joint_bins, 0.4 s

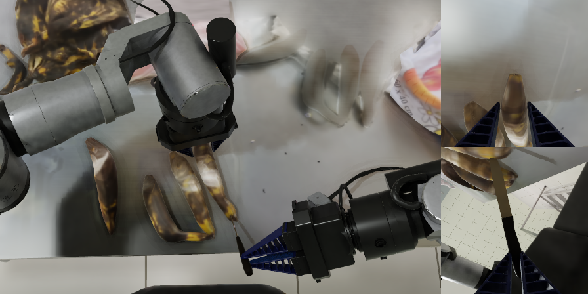R joints -3 -92 17 -124 -152 60 -45, 183 -124 100, -14 89 -43, -77 -37 -51, 13. L joints -97 26 -72 -68 100 83 14, 373 -63 19, -9 -15 -98, 21 -97 13, 36. Camera 154 9 856, 25 -12 -96, -3 -99 11

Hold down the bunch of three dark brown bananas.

162 93 83 117 89 127 117 0 106 134 140 133 143 151 126 91
